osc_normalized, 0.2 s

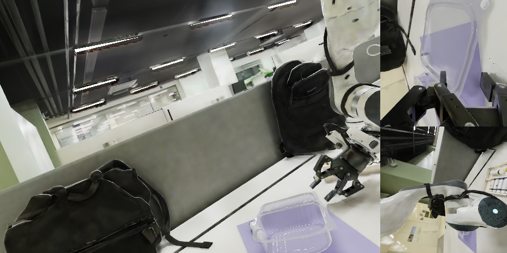R 544 1 44, 54 70 -47, -38 -29 -88, 45. Camera 51 592 415, 88 -47 -6, -46 -81 -37

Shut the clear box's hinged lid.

[0.001, 0.007, 0.002, 0.000, 0.000, 0.000, -0.08]
